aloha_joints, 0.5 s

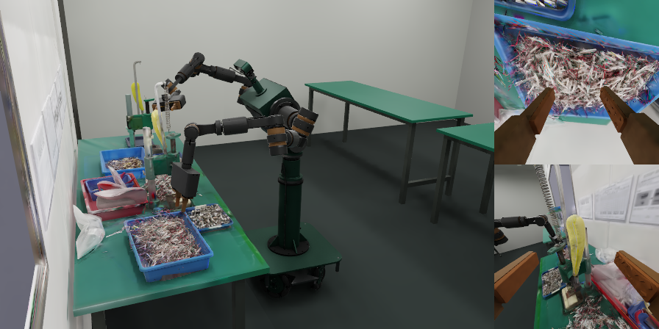R joints 52 91 139 61 -101 -29 53, 698 120 398, 37 92 -7, 91 -38 -15, 72. L joints -60 40 33 -69 -104 74 151, 727 626 150, 20 5 -98, -26 97 0, 45. Base. Camera 953 2086 845, -30 -89 -34, -95 32 0
[-1.050, 0.704, 0.576, -1.200, -1.817, 1.288, 2.627, 0.62, 0.915, 1.589, 2.418, 1.060, -1.761, -0.500, 0.933, 1.00, 0.000, 0.000, 0.000]

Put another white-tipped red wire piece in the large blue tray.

done
